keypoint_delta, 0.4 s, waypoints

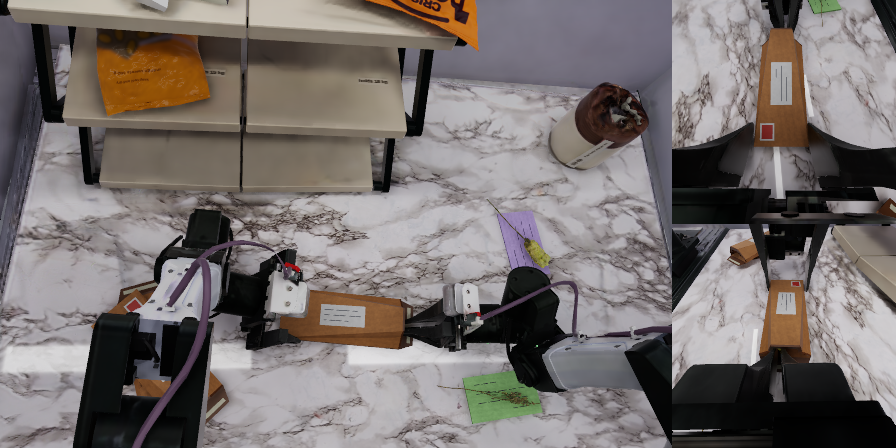R 227 838 155, -98 21 2, 2 -2 100, 5. L 66 840 173, 91 40 -6, -7 0 -100, 80. Camera 858, 14 92 35, 99 -15 0

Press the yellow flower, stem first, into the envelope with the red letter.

R492500505499502503501502512 L501499505500504515498500489
